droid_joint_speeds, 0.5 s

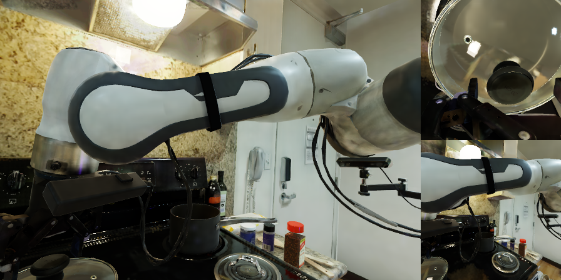R joints 10 42 24 -66 -24 116 35, 729 325 204, 22 1 -98, -1 100 1, 87. Camera 344 513 418, 47 -88 1, -88 -47 5

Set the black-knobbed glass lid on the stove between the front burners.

[0.00, 0.00, 0.00, 0.01, 0.01, -0.01, -0.01, 0.46]
